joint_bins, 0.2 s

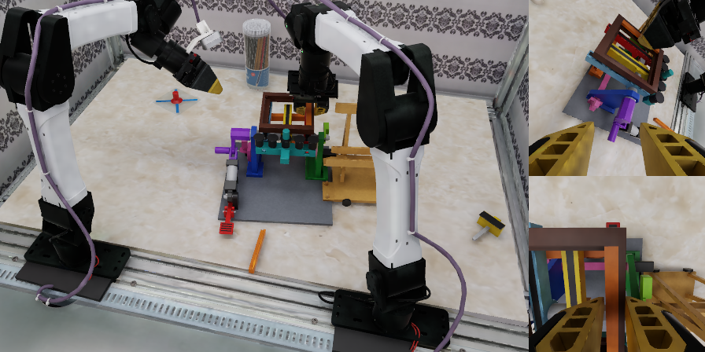R joints 32 111 104 -69 6 21, 368 -93 166, 26 4 -96, 16 -99 0, 17. L joints -8 99 85 -56 50 30, 348 112 207, 8 -78 -62, -77 -44 45, 41. Camera -433 -181 755, 69 17 -70, 23 -97 -1

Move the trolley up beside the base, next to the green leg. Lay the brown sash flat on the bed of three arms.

128 126 119 135 128 128 0 128 128 128 128 128 128 111
